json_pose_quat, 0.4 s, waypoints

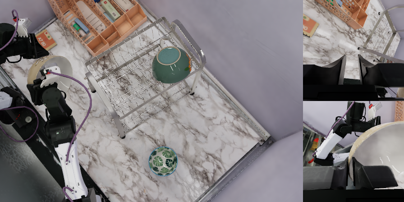R 139 141 442, -2 98 -21, 84 -9 -53, 8. L 250 324 241, 75 -5 -65, 42 -73 54, 35. Camera 222 -401 1592, 16 19 -97, 75 -66 0
{"right": {"position": [0.139, 0.141, 0.442], "rotation": [0.556, -0.678, -0.380, -0.295], "gripper": 0.008}, "left": {"position": [0.250, 0.324, 0.241], "rotation": [0.172, 0.851, 0.321, 0.378], "gripper": 0.035}}

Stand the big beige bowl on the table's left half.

{"right": {"position": [0.098, 0.144, 0.308], "rotation": [0.396, -0.648, -0.597, -0.259], "gripper": 0.000}, "left": {"rotation": [0.172, 0.851, 0.321, 0.379]}}
